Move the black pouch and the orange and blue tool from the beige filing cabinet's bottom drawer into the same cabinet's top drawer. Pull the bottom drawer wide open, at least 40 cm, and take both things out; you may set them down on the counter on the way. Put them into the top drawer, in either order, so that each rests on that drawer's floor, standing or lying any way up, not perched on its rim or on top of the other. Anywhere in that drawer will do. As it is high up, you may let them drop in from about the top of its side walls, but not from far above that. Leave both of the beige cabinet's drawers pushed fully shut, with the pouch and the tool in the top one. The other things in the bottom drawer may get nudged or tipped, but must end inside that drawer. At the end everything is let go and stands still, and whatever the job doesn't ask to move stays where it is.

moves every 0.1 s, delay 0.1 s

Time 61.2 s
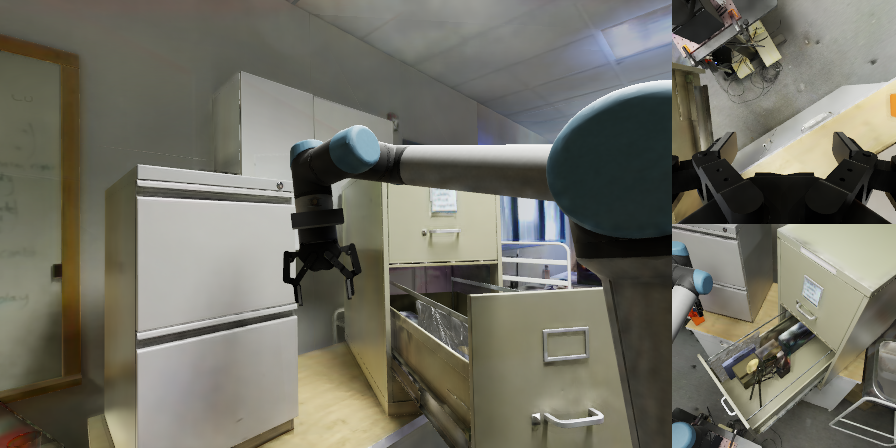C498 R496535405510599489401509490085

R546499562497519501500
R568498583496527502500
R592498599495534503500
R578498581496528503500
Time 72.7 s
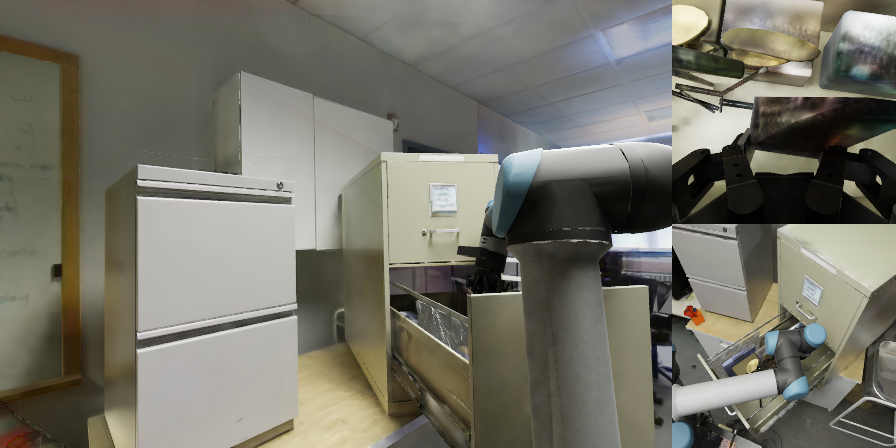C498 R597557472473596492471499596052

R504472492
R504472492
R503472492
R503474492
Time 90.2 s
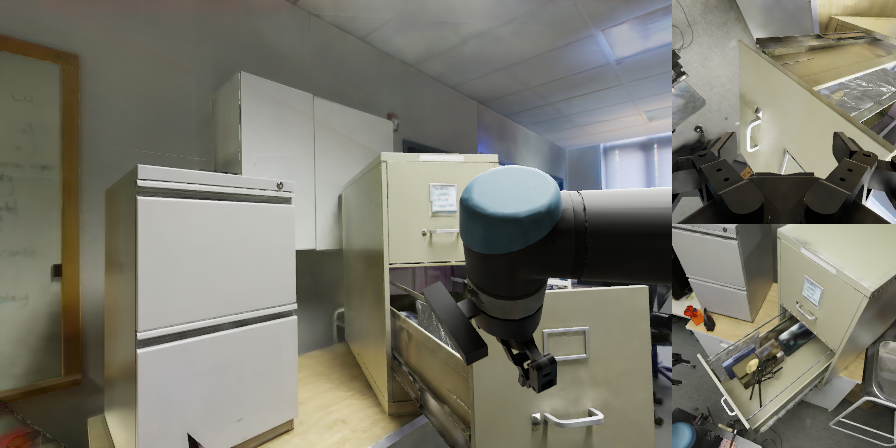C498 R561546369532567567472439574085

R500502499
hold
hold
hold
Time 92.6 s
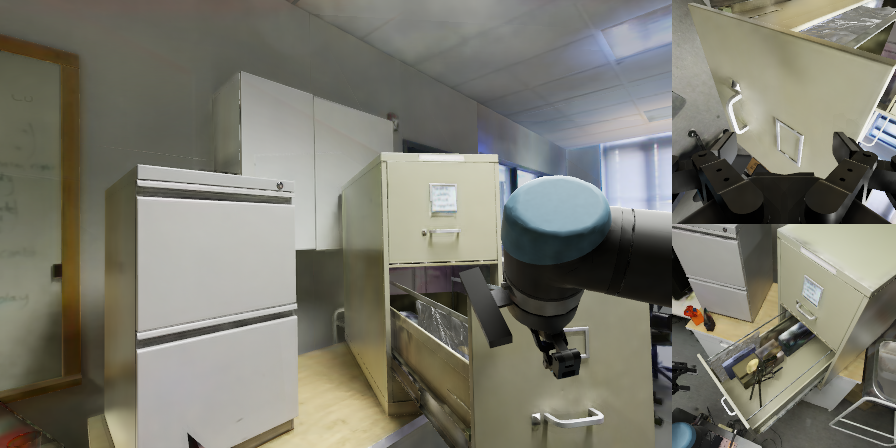C498 R575541374537557573490424564085

R497501518
R497501520500500500460
R497501521500500500460
R497501519500500500460
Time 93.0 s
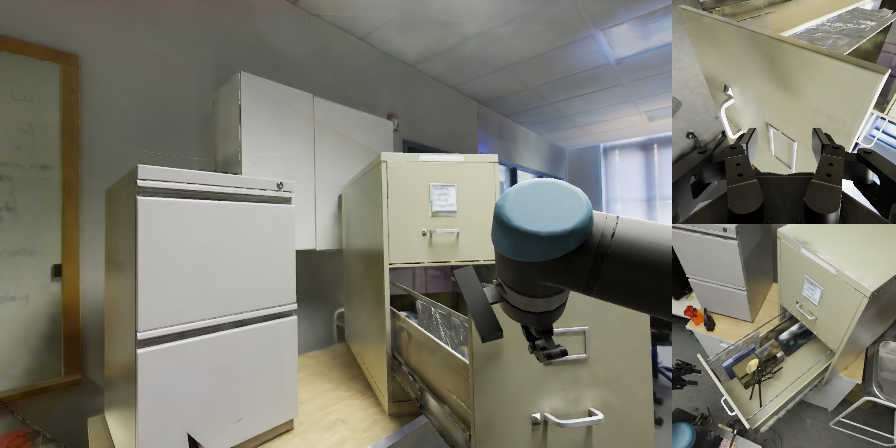C498 R574541379537557573490424564045

R497501518499500500460
R497501516499500500460
R497501513499500500470
R497501512499500500484
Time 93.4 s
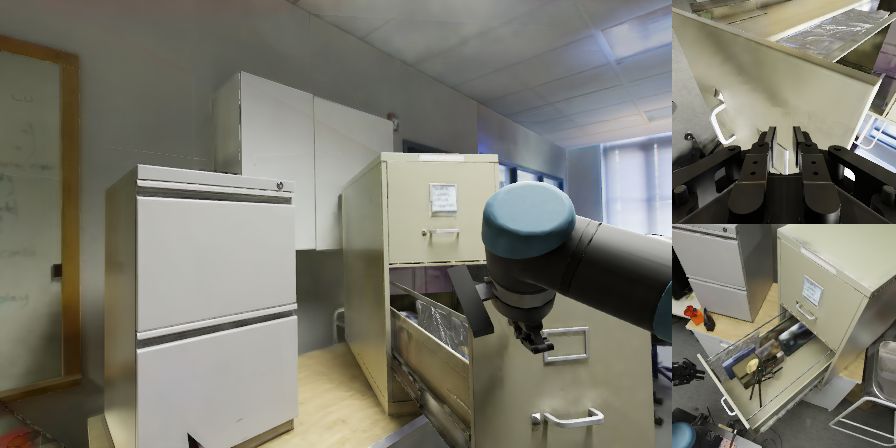C498 R573541383537557573490424564007

R498501510500500500493
R498501509
R498502509
R498502509
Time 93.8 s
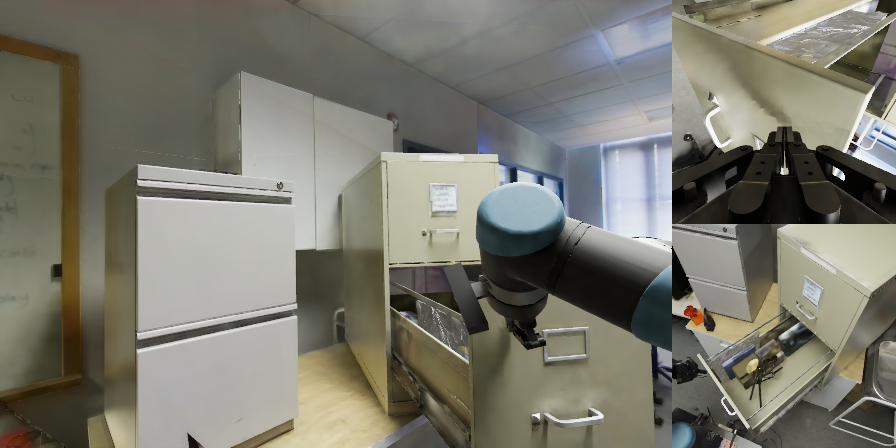C498 R573541385537557573490424564001

R498502511
R497502513
R497502517
R496502520
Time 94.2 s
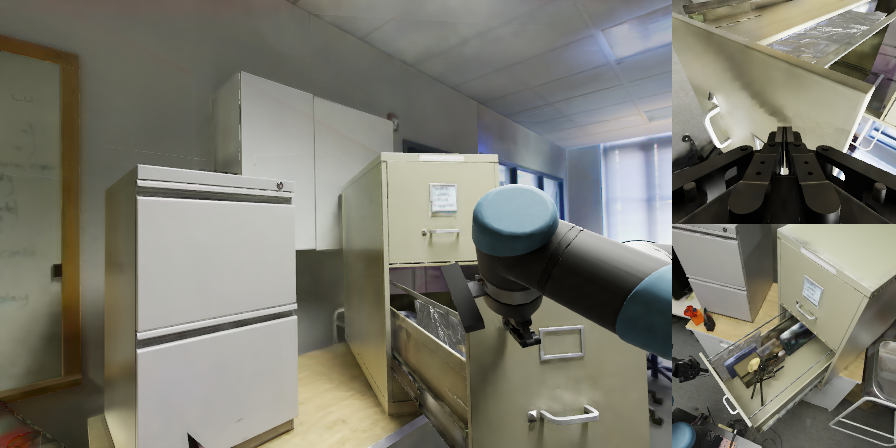C498 R573541388537557573490424564001

R496502521
R496502522
R496502523
R496502524
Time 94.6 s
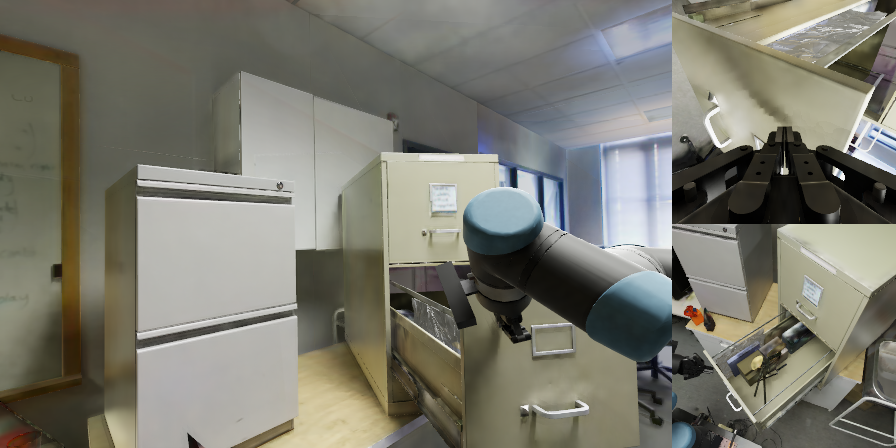C498 R572541392537557573490424564001

R495502525
R496502524
R496502524
R496502524
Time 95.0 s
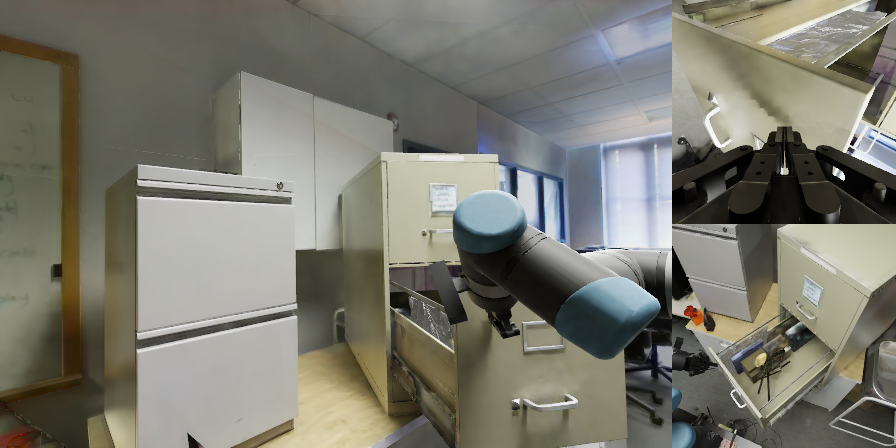C498 R571541398537557573490424564001

R495502525
R495501525
R495501526
R495501526
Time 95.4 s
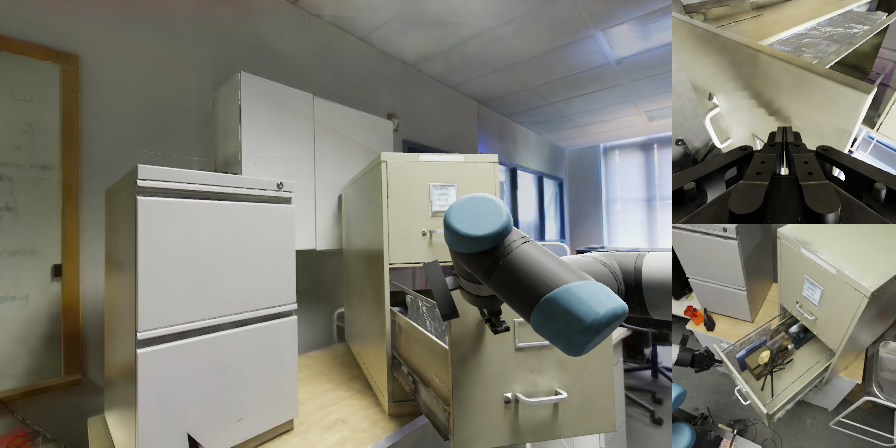C498 R570541404537557573490424564001

R496501522
R496501522
R496501522
R495500524
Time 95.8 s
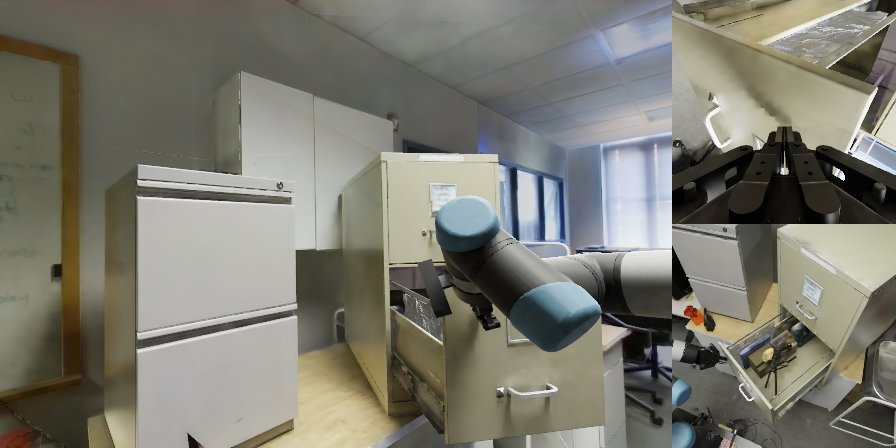C498 R569541409537557573490424564001

R495500525
R495500526
R495500526
R496500522
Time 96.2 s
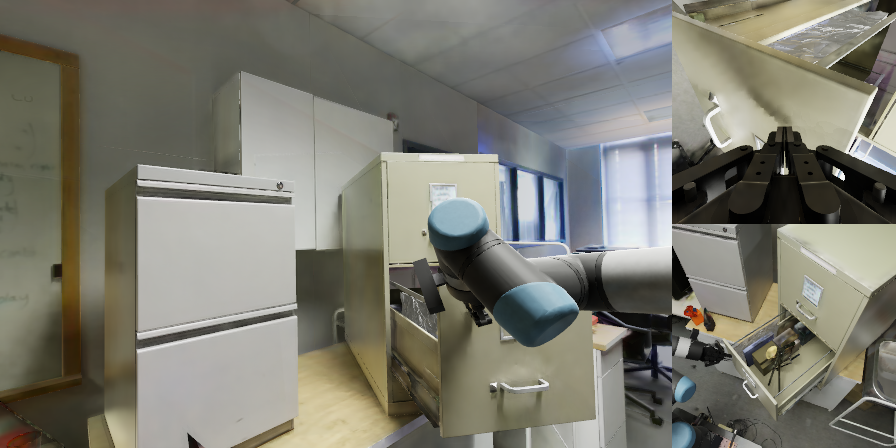C498 R568541414537557573490424564001

R496500522
R495500523
R495500524
R495500525
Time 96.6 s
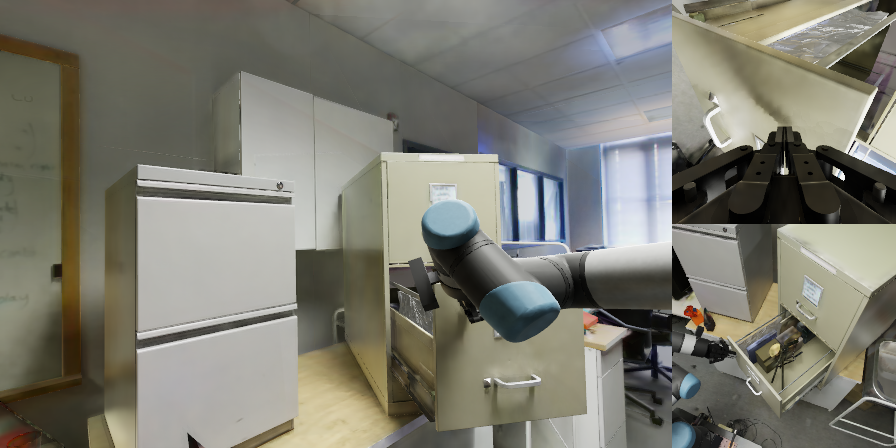C498 R568541419537557573490424564001

R495500526
R495500526
R495500522
R495500522
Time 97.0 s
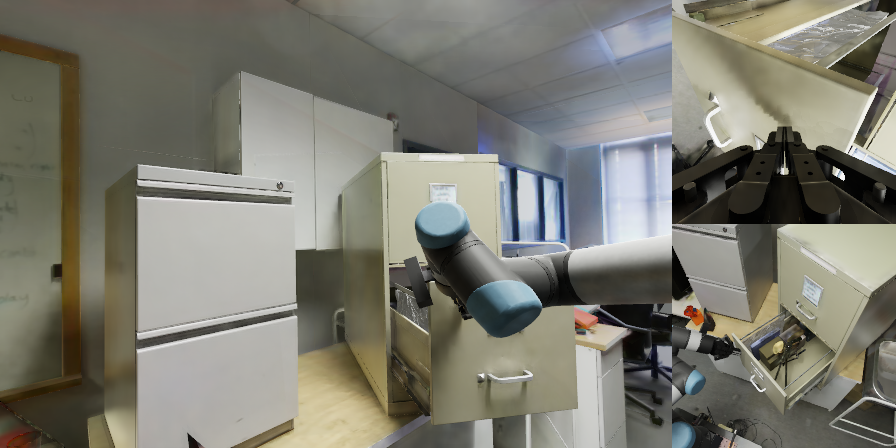C498 R567541425537557573490424564001

R495500523
R495501524
R495500526
R495500526
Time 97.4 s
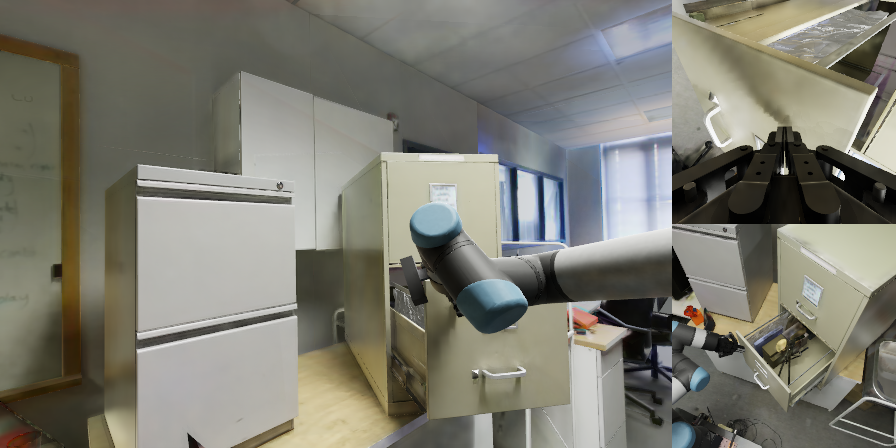C498 R566541430537557573490424564001

R495500527
R495500523
R495501523
R495501523
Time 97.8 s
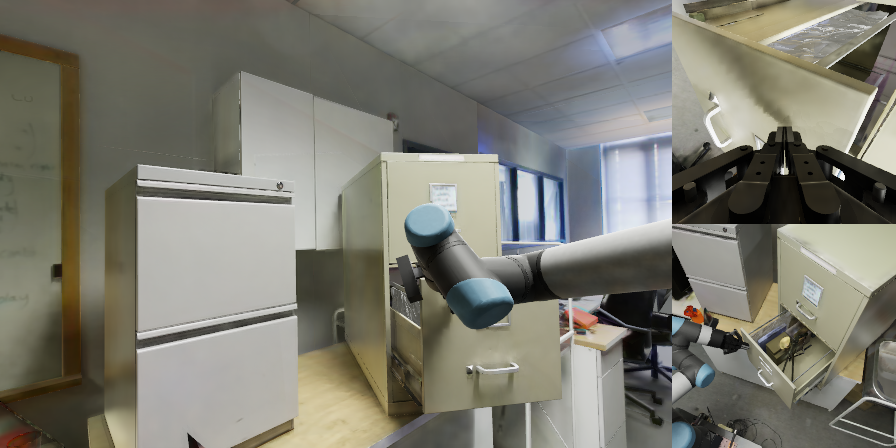C498 R565541436537557573490424564001

R495501524
R495500525
R495500526
R495501526
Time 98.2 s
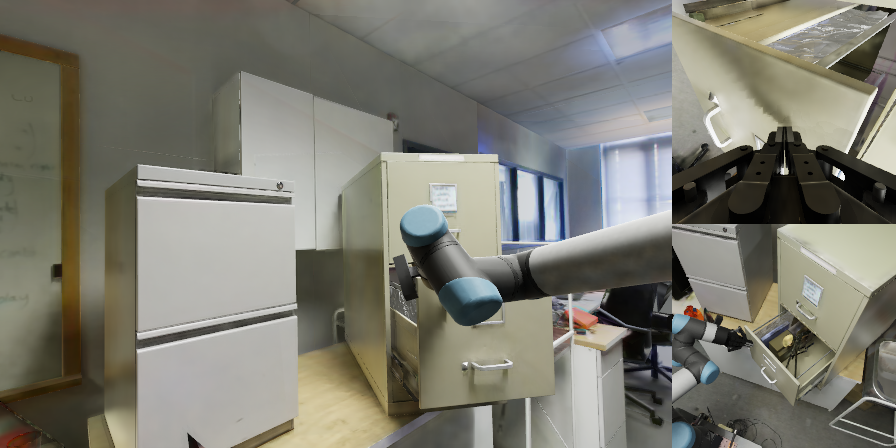C498 R564541441537557573490424564001

R495501522
R495501523
R495501523
R495501524
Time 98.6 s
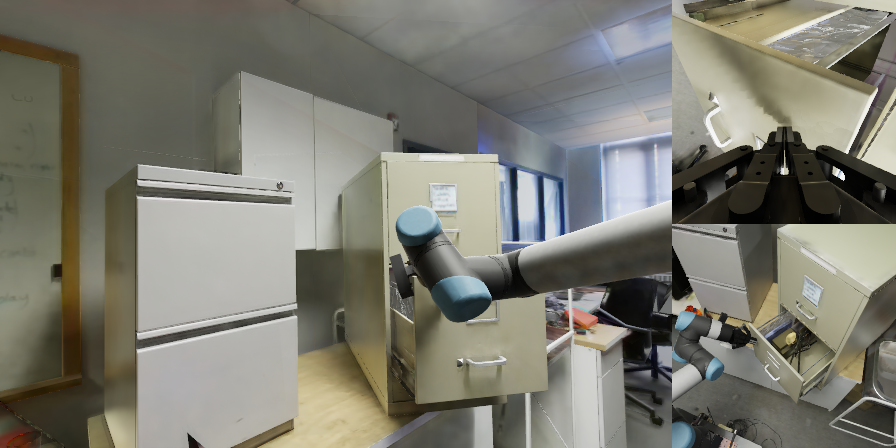C498 R563541446537557573490424564001

R495501525
R494501526
R494501527
R495501523
